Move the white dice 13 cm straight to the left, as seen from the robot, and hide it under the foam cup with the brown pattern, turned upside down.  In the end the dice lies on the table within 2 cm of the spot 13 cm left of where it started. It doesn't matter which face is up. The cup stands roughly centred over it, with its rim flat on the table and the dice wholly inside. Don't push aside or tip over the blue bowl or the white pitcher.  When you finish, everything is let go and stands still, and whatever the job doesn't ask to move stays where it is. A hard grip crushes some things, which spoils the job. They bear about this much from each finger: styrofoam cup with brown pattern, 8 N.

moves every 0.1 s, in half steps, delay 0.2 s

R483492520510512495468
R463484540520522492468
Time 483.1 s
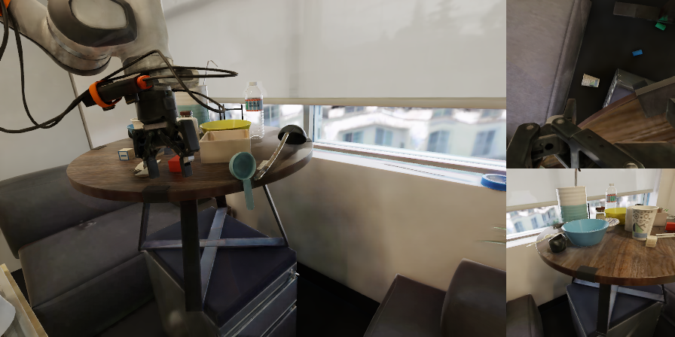C520 R457549363509598481412517544088e357441314

R446476560530532487471
R434468569535536484482
R429464567538538481492
R427464566540540482500
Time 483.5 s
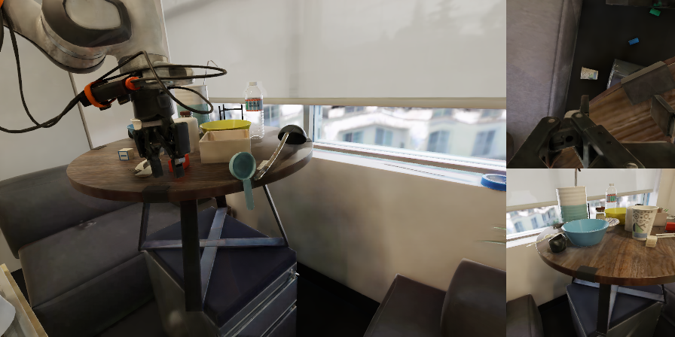C520 R453548368510599487417516554059e354442312

R425466565538540481500
R423468565536542481500
R442476546528530486500
R442480546523530487500
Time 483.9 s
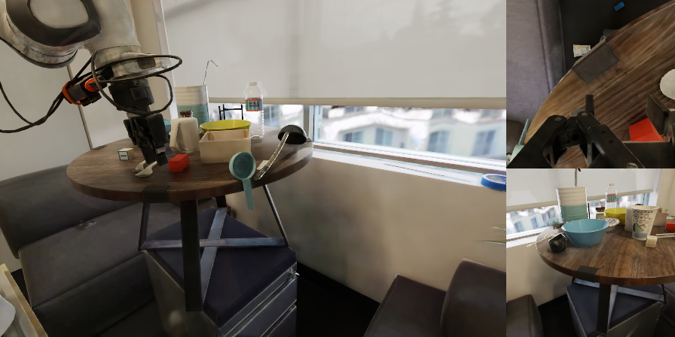C520 R444543379517598501430512571056e345446305

R442482552523534487500
R450484548521530488500
R443486555519530487500
R440486558519534487500
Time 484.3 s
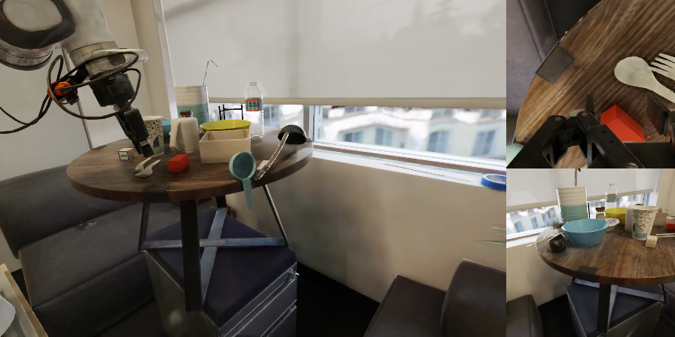C520 R436541387524597508443508582056e337450300

R443488555517532487500
R440488558515532486500
R440490560513534487500
R441490560513534487500
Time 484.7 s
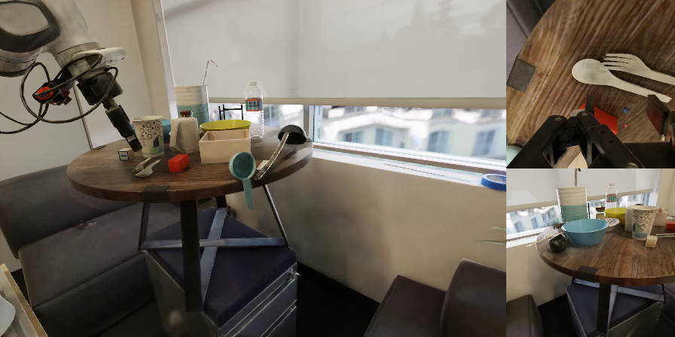C520 R427539396532594510456505590056e332452299

R440492564510534489500
R439490568510536491500
R440488572508536490500
R439490574504536493500
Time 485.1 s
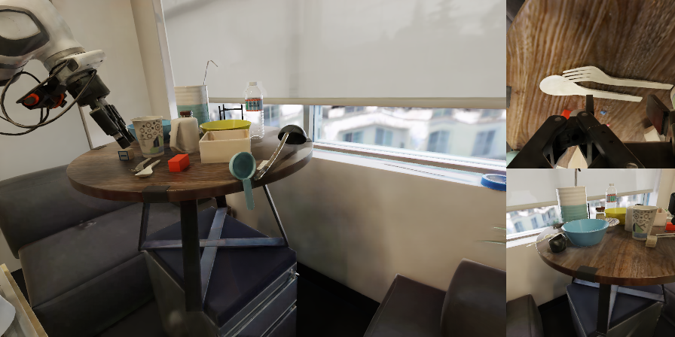C520 R418539404540591509471503596056e328454301

R440492572502538494500
R445492568501538496500
R461494552500530500500
R467496546497526501500
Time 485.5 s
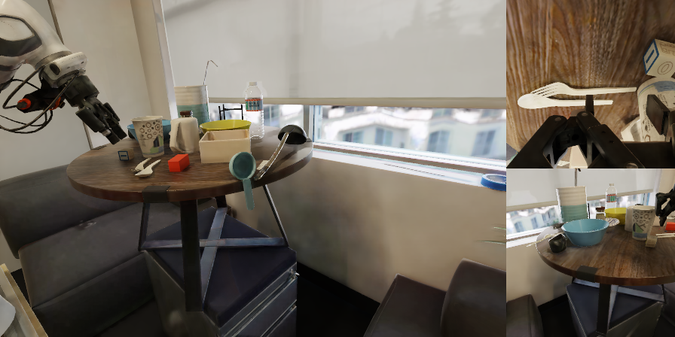C520 R407537414547588506487500599056e325453305

R472496539497524501500
R473496537497522501500
R474494533497520501500
R478494528497518501500
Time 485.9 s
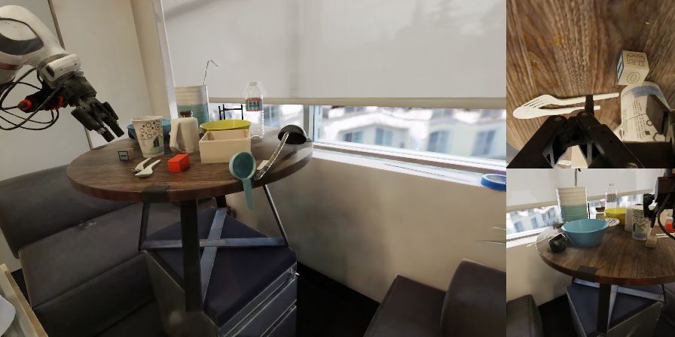C520 R402537421549587501498500600056e325452312

R482494523497516501500
R485494520497514501500
R487494519497514501500
R488494517497512501500
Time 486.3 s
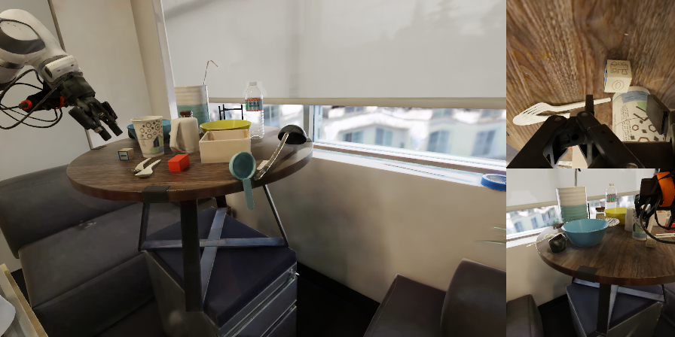C520 R399537424550587499504499600056e325451316

R488494517497512501500
R492494512497510501500
R495494509497508501500
R499494504497508501500
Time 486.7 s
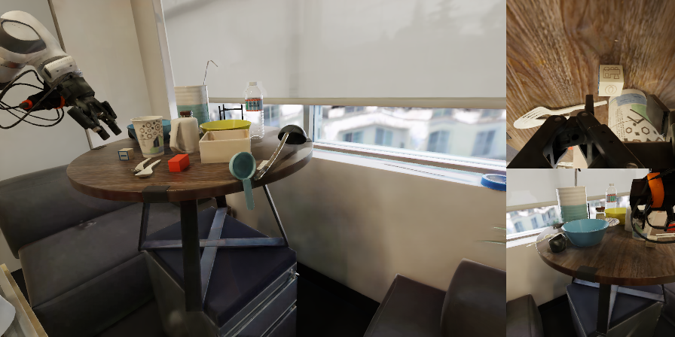C520 R396537427550586497508499600056e325450318

R501496503497506501500
R501496503497506501500
R501496503497506501500
R501496503
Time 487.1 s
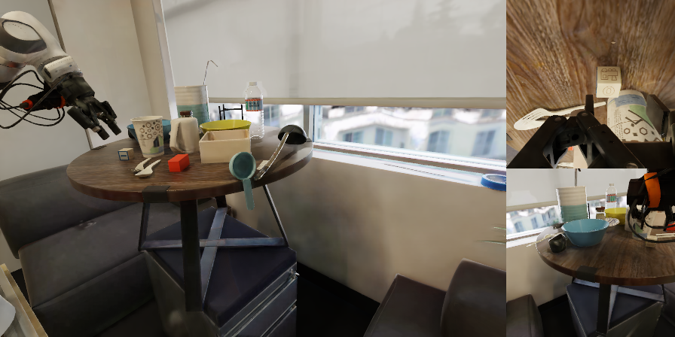C520 R396537427550586497509499600056e325450319

R499496504
hold
hold
hold
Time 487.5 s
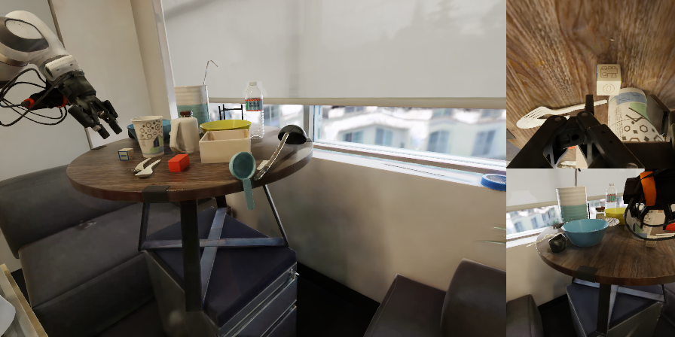C520 R396536428550587495511500599056e325450321

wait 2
R510524495
R520542492
R529556491
R525548496
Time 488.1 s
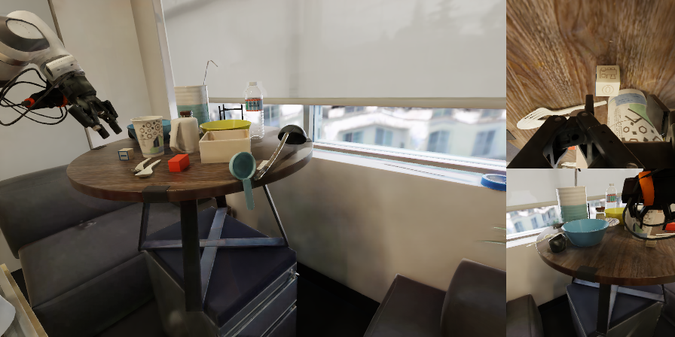C520 R396537428549587494512500599056e326450321

R526544498
R523538501503496497500
R523536501504496495500
R523532501504496495500
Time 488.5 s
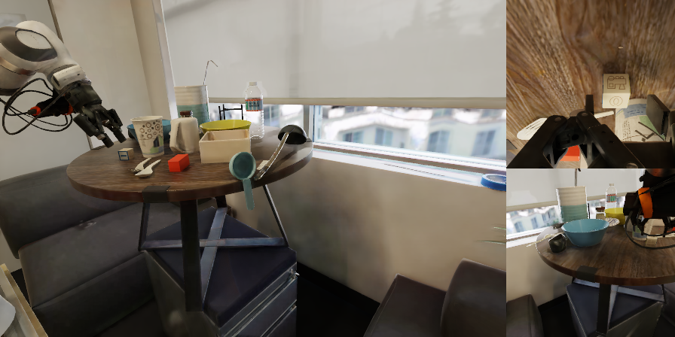C520 R399543426548587492513502599056e327449324

R523530501504494495500
R521526501504494495500
R521524501504494495500
R521524501504496495500
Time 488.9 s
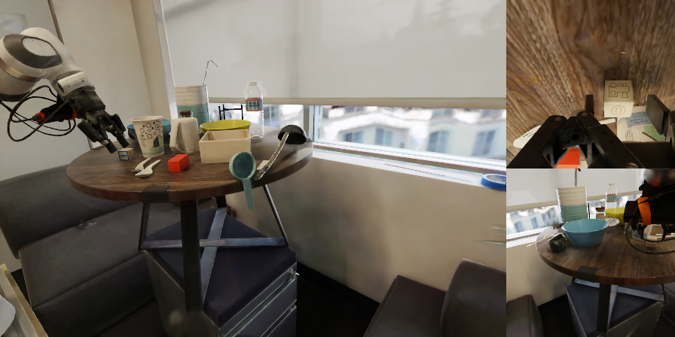C520 R400547426547588492513502599056e328448326

R519522500502496494500
R516516501502494494500
R514512503504494493500
R513508505504494493500
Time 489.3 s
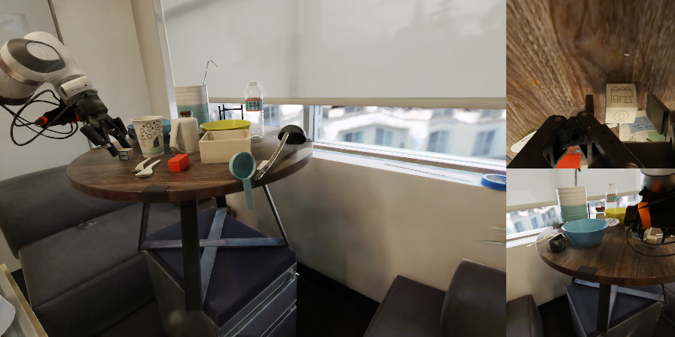C520 R401550425547588492513502599056e328448327

R512508502504494493500
R512506502504494495500
R511506499502496494500
R506504500
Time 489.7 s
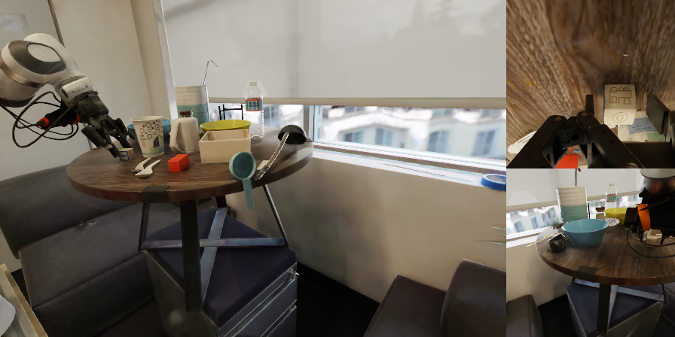C520 R402550426548587493512501599056e329448327

hold
hold
hold
hold
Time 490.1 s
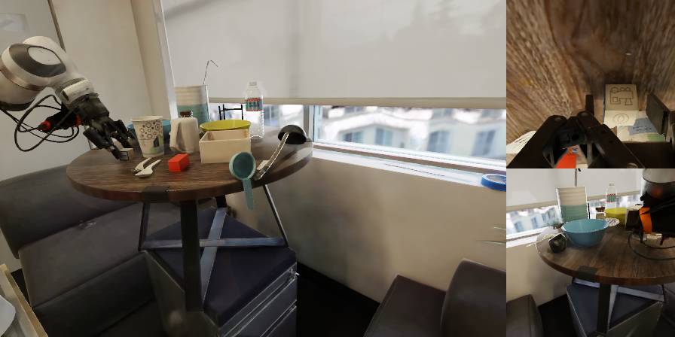C520 R403551426550586494511500599056e329448327

R498498499500500500460
R500498500500500500460
R500498500500500500460
R500498500500500500460
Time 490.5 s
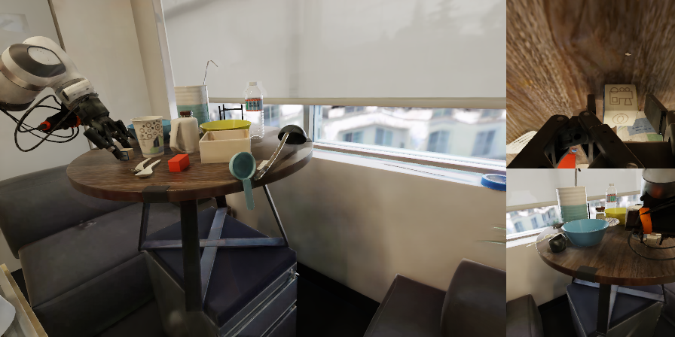C520 R403551426550586494511500599047e329448327

R500498500500500500468
R498498499500500500470
R498498499500500500470
R498498499500500500470
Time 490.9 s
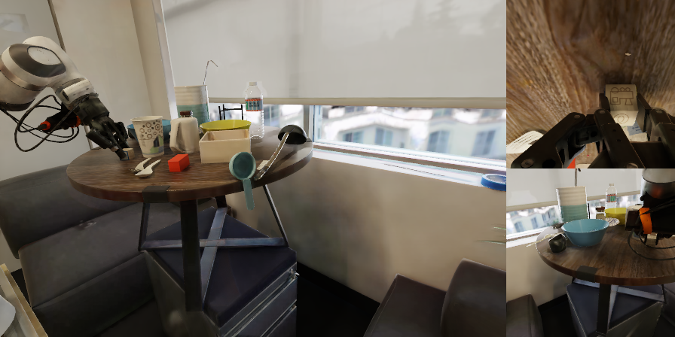C520 R403551426550586495511500599030e329448327

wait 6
R483470507499494502490
R467440516499488502490
R447440531499472502490
R434454539497460501490
R426476543497452503490
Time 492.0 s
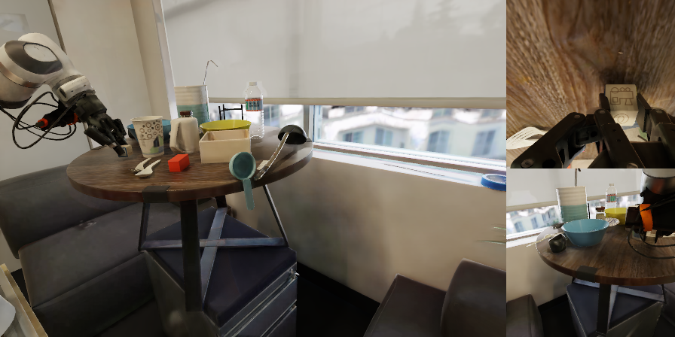C520 R401548428551586498507499600030e328448325

R426492544495448503490
R430498550496446505490
R436502550498446506490
R456506536498460506490
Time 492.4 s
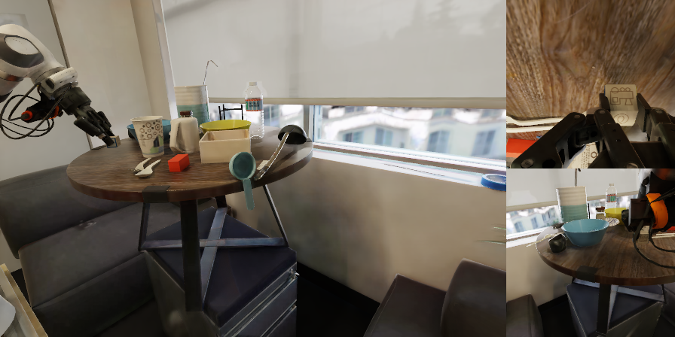C520 R389543435552585509484500599030e328449319

R462518531497466508490
R467524529496470507490
R469528530496472507490
R477526524496478505490
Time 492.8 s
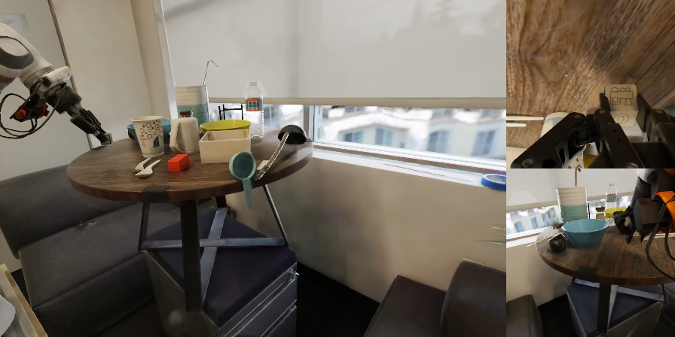C520 R382542440550585518466500594030e329449317

R483530518497484503490
R490532511497488503490
R492532510497492501490
R497532509499494502490
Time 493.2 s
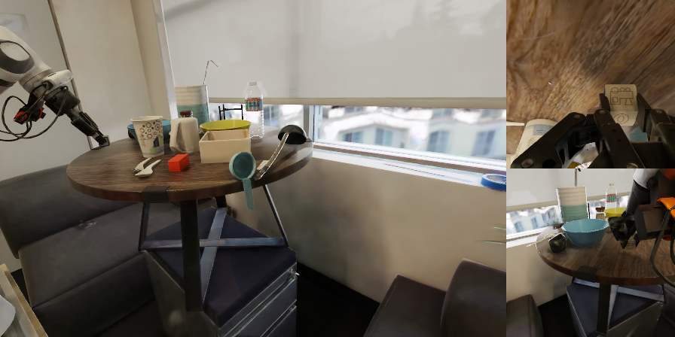C520 R378545443546586522457500590030e331447319

R499530510
R503530510
R503528510
R505522510
